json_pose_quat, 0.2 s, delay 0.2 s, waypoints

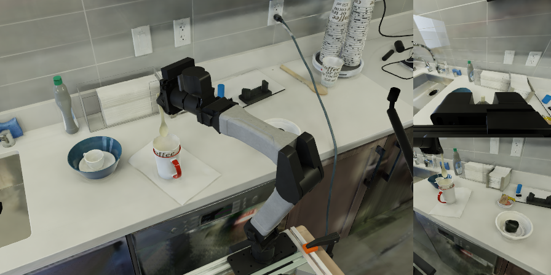R 399 131 281, 94 31 -17, 31 -95 -3, 8. Camera -475 401 921, 68 -33 -65, -44 -90 -1
{"arm": {"position": [0.399, 0.131, 0.281], "rotation": [0.113, -0.756, -0.111, -0.636], "gripper": 0.008}}

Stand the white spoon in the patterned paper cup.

{"arm": {"position": [0.394, 0.129, 0.283], "rotation": [0.104, -0.760, -0.120, -0.630], "gripper": 0.000}}
